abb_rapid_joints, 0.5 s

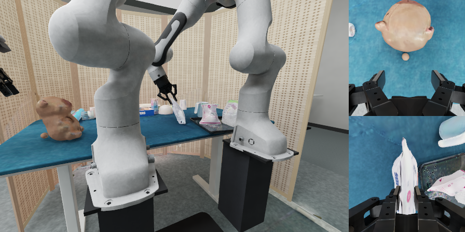R joints 9 14 21 -126 -27 113 19, 430 -92 132, -14 -48 -87, -26 -83 50, 20. L joints 35 7 19 -121 -20 108 101, 336 596 203, 6 -42 -90, -99 -14 0, 70. Camera -437 277 251, 89 -39 -22, -40 -92 1
T_ROB_R: MoveAbsJ [9.3,13.8,20.8,-125.5,-27.0,112.7,18.9], vmax, fine, tool0;
T_ROB_R: g_MoveTo 20.5;
T_ROB_L: MoveAbsJ [35.3,7.3,18.6,-121.3,-20.4,108.3,101.2], vmax, fine, tool0;
T_ROB_L: g_MoveTo 69.9;

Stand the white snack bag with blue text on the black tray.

T_ROB_R: MoveAbsJ [9.1,5.2,20.8,-129.7,-23.4,109.9,15.3], vmax, fine, tool0;
T_ROB_R: g_MoveTo 20.6;
T_ROB_L: g_MoveTo 70.0;
